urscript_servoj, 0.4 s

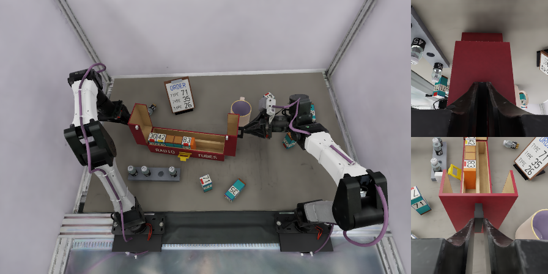R joints 10 76 50 -7 -65 -34, 294 -105 213, 18 96 -22, 98 -18 4, 12. L joints 18 120 117 -92 11 -65, 368 357 163, -4 -20 -98, 99 -12 -1, 12. Camera -157 10 965, 49 4 -87, 0 -100 -5
servoj([0.1810, 1.3188, 0.8739, -0.1302, -1.1373, -0.5915]) # right
rq_move(221) # right
servoj([0.3134, 2.0948, 2.0407, -1.6037, 0.1841, -1.1387]) # left
rq_move(221) # left

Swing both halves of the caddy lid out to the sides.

servoj([0.1871, 1.3248, 0.8647, -0.1520, -1.1302, -0.5881]) # right
rq_move(239) # right
servoj([0.3187, 2.0864, 2.0340, -1.5832, 0.1787, -1.1528]) # left
rq_move(238) # left
